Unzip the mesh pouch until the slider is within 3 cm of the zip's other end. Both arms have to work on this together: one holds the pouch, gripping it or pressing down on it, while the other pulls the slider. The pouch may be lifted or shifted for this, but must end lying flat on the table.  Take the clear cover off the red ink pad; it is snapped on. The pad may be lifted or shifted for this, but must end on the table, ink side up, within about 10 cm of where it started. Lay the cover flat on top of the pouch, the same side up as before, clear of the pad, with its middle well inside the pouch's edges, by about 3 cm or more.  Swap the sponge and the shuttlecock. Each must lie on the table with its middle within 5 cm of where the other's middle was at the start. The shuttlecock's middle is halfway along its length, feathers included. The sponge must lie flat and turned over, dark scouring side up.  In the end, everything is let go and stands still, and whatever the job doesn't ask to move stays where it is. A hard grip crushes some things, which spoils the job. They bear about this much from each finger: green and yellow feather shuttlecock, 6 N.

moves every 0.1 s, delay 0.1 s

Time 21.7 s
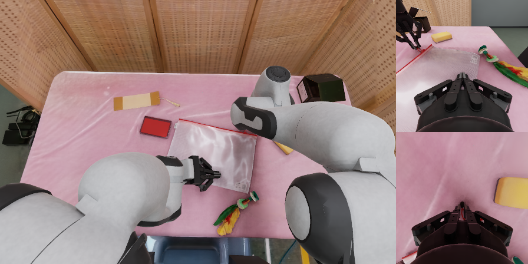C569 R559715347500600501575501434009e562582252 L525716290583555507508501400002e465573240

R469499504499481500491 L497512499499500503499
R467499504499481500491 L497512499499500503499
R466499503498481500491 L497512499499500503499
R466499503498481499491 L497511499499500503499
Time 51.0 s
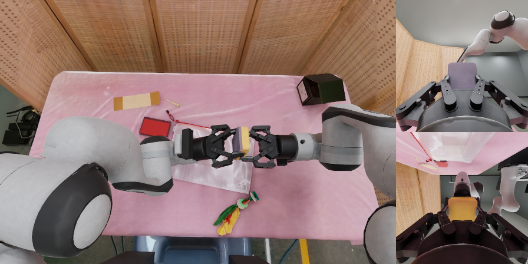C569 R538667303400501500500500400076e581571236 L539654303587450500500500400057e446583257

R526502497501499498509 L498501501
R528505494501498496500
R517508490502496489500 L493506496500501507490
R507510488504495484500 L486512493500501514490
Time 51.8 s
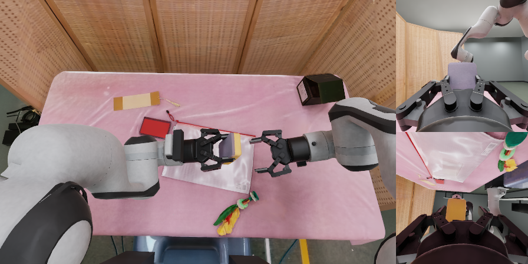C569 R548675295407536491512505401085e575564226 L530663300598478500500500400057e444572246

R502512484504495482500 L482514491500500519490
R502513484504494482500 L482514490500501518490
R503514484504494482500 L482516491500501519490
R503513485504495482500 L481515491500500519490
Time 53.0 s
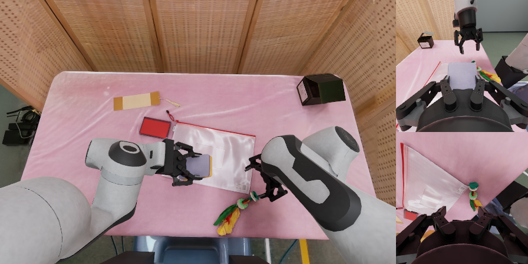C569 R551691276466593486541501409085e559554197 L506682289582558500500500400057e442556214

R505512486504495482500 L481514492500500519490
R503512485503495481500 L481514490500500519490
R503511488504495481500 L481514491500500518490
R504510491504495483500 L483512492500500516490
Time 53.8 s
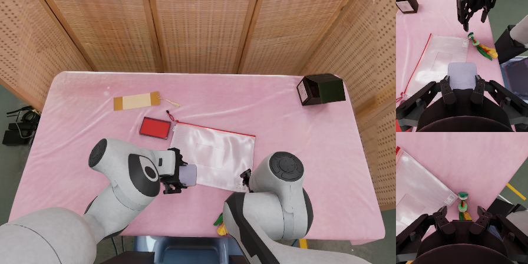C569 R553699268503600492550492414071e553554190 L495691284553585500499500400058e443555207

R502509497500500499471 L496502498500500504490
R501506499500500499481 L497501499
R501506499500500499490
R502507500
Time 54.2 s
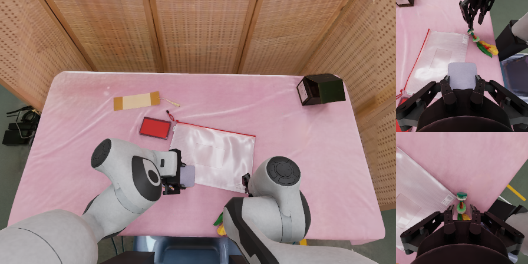C569 R553702267504600492551491414042e553554194 L494692284550586499499500400058e443555207

R502508500
R502506500
R501502500
hold
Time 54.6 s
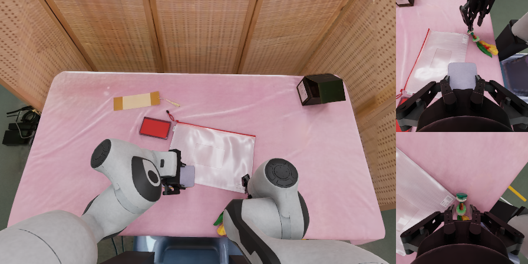C569 R553704267505600493551491414042e554554197 L494692284550586500499500400058e443555207

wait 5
R501508500
R501516500500498500500
R501523500
R501523500
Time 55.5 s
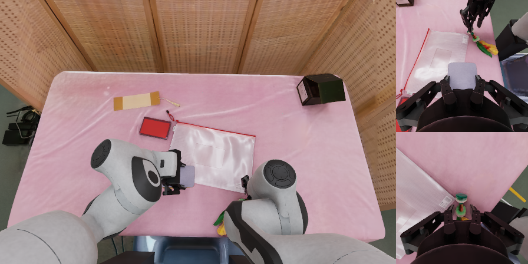C569 R554710267505600492552491415042e556555202 L494692284550586500499500400058e443555206

R501517500
R500513500
R500508501500500500465
R501505501500500500465
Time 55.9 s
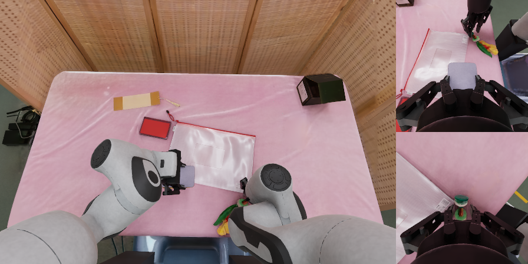C569 R554715266505600492552491415038e559556211 L494692284550586500499500400058e443555206

R501503501500500500470
R500501501500500500479
R499501500500500501489
hold
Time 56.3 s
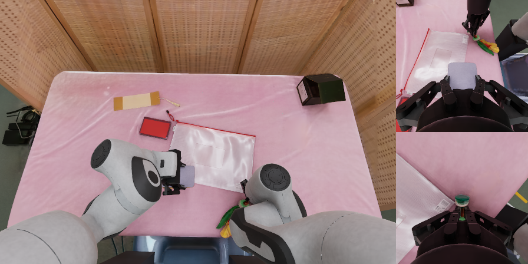C569 R554715266505600492552491415007e559557212 L494692284550586500499500400058e443555206

R499500500
R499499500
R500491500
R501484501
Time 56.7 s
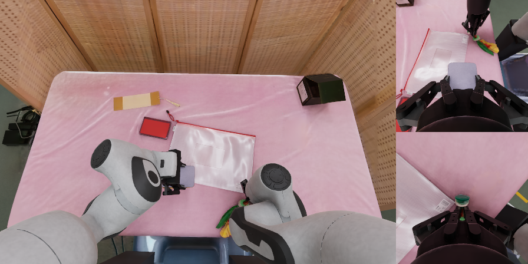C569 R554715267504600492552491415007e558556210 L494692284550586500499500400058e443555206

R503477504
R504476506
R507477508
R507477509
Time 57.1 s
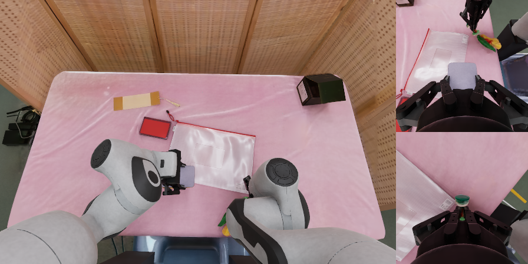C569 R556705269505600493552491415007e555555200 L494692284550586500499500400058e443555206

R503487505
R500496501
R499502498
hold
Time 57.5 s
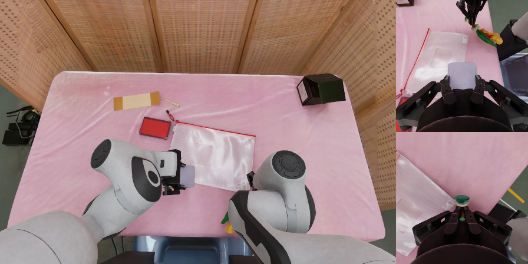C569 R557702270505600492552491415007e554554196 L494692284550586500499500400058e443555206

hold
hold
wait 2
R509500510500503500500
R518501519500505499500
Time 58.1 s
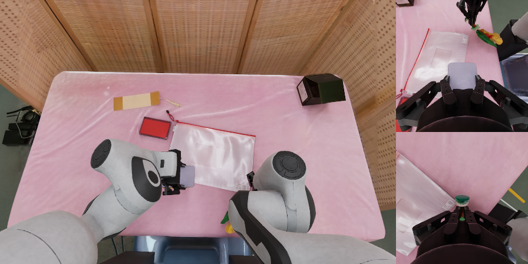C569 R558702271504600493551492414007e555554199 L494692284550586500499500400058e443555206

R525502527500506499500
R525503526499506500500
R523501526500506500500
R524501525500506499500
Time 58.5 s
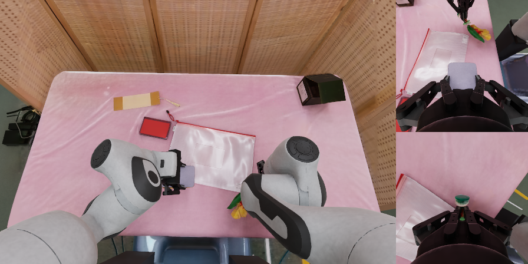C569 R568702282503600492542492410007e560556207 L494692284550586500499500400058e443555206

R523502525499506499500 L511503494500501500490
R523503525499506500500 L521506487500503500490
R524502527499506500500 L530508483500504500490
R524502526500506500500 L529509484501504500490
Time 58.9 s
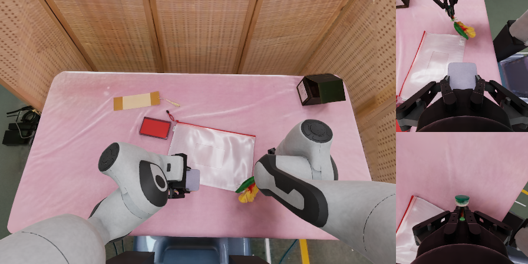C569 R578703293503600492534492406007e566558216 L501694278550587497495500400058e445555207

R523502525499506499500 L529508485501504500490
R523501525500506499500 L529509484500504500490
R524501525499506499500 L530508484500504500490
R524502526500506500500 L529508486500504499490
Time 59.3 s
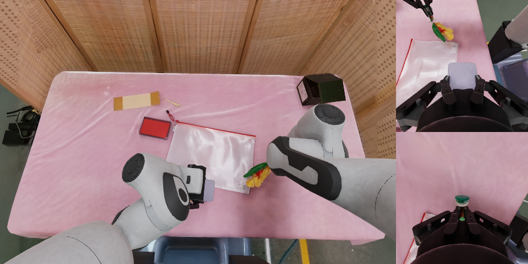C569 R588703304502600492525492404007e571562223 L513697271549587494488500401058e449556210

R524503526499506500500 L530508485500504499490
R523502526499506500500 L530509485500504500490
R523502525499506500500 L530509485501504500490
R524501526500506499500 L530508484500504500490
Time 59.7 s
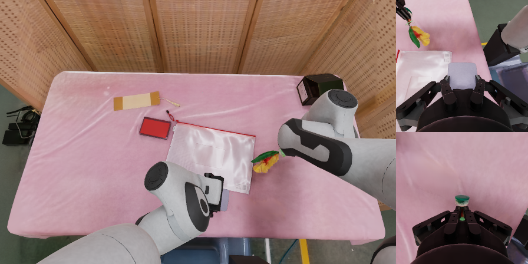C569 R597703314501600491516491402007e576566231 L525700264549587491482500402058e454558214

R524502525500506500500 L529508484500504499490
R524502525499506500500 L529509485500504499490
R523504526499507500500 L528513487500504500490
R522506526500508500500 L526516487500504500490
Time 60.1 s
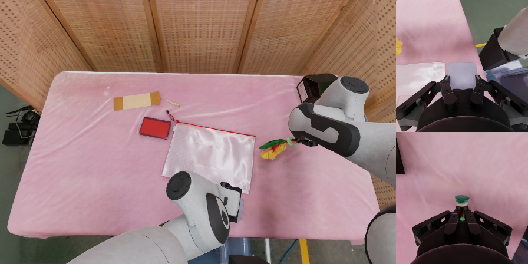C569 R607704325501600491507491401007e581572237 L537704257548587487475500403058e459561219

R515515518500505500500 L520521493
R510522511 L514524496
R504524504 L509524499
R502520503 L508519500
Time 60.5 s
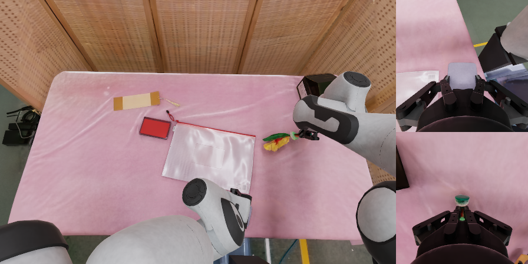C569 R612712330500600491503491400007e584578243 L543713254548587486473500404058e466566226

R501512500 L505513501
R501508501 L502509501
R501505500 L501505501
R502503500 L501502501
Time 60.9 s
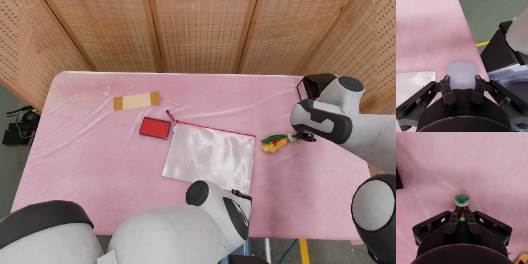C569 R612715330500600491503491400007e585580246 L545717254548587487473500404058e469569230

R501501500500500499540 L500501501500500500528
R501501500500500499540 L500501501500500500528
R501500500500500500537 L500500501500500500527
R501499500500500500528 L500499501500500500519
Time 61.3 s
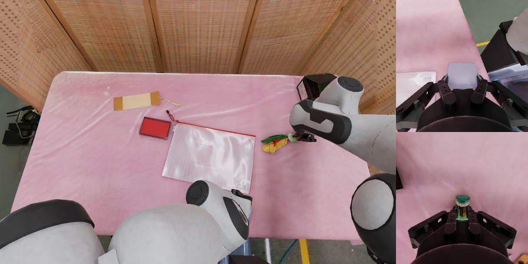C569 R612716330500600491503491400030e585580245 L545717254548587487473500404075e468569230

R501487501500500500519 L494490502500500500510
R500476503500500500510 L488480503
R499462501 L484467503
R498458500 L485462502
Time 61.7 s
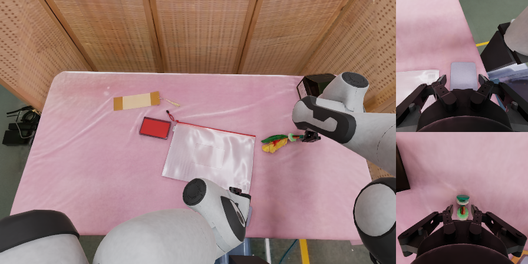C569 R613707331501600491502491400049e584577243 L541709256548587487473501404085e464565224

R498464499 L488466501
R499470499 L490472500
R499487499 L494487499
R499497499 L497496499
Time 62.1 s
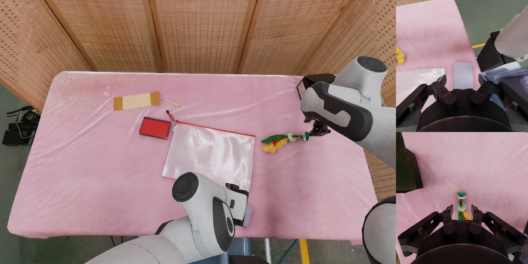C569 R612694331501600491502491400049e581572238 L538697256549587487473501404085e457559214

R499503499 L499503499
hold
hold
hold
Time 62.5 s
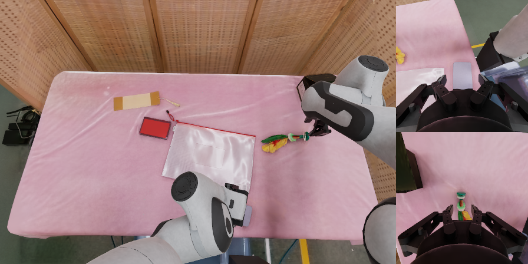C569 R612695331500600491502491400049e581572238 L537698256548587487473500404085e456558213

hold
hold
hold
hold
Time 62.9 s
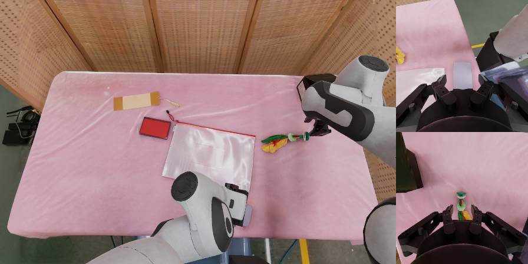C569 R612695331500600491502491400049e581572238 L537698256548587487473500404085e456558213

hold
hold
hold
hold
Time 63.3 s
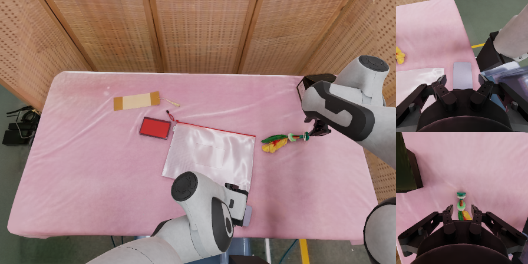C569 R612695331500600491502491400049e581572238 L537698256548587487473500404085e456558213

hold
hold
hold
hold
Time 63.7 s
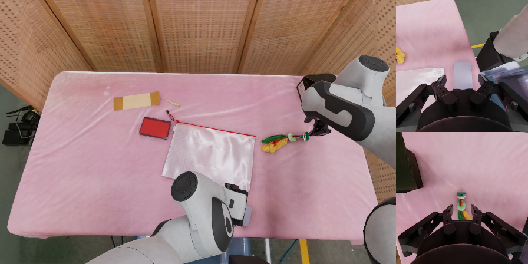C569 R612695331500600491502491400049e581572238 L537698256548587487473500404085e456558213

done
